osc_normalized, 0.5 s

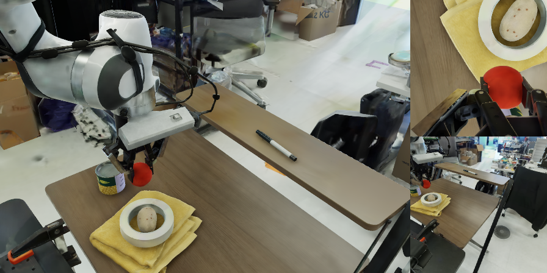R 543 174 109, 0 2 -100, -100 7 0, 39. Camera 252 -408 638, 52 64 -56, 78 -63 0

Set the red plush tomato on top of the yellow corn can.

[-0.046, 0.344, 0.005, 0.001, -0.002, 0.000, 1.00]
